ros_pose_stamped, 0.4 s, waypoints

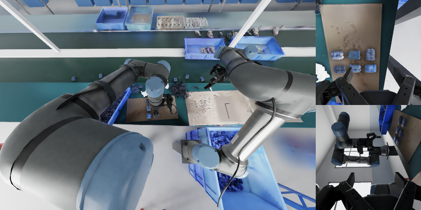R 439 -331 228, -56 83 0, 0 0 -100, 87. L 276 30 148, 0 1 -100, -100 -9 0, 87. Camera 71 1 759, 37 3 -93, 2 -100 -2
right_pose: {position: {x: 0.4389, y: -0.3308, z: 0.2283}, orientation: {x: -0.678, y: -0.204, z: 0.207, w: 0.675}}
right_gripper: {position: 0.0869}
left_pose: {position: {x: 0.2764, y: 0.0301, z: 0.1481}, orientation: {x: -0.738, y: 0.674, z: 0.007, w: 0.004}}
left_gripper: {position: 0.0872}

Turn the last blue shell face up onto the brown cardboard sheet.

finished: true
